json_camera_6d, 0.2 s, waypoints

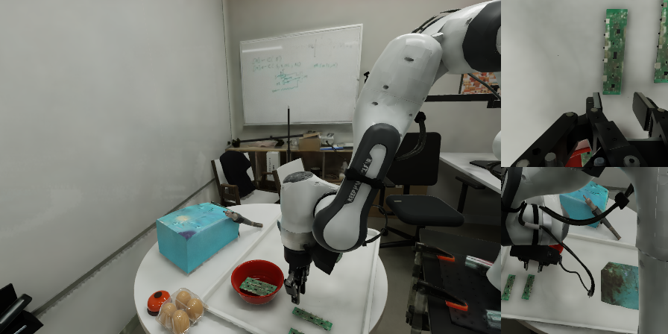R 131 348 664, 6 96 28, -54 26 -80, 38. Camera 590, -5 -96 -27
{"arm": {"position": [0.131, 0.348, 0.664], "rotation": [0.838, 0.105, -0.535, -0.542, 0.264, -0.798], "gripper": 0.038}}

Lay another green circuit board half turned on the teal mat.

{"arm": {"position": [0.157, 0.352, 0.646], "rotation": [0.831, 0.112, -0.545, -0.554, 0.251, -0.794], "gripper": 0.038}}
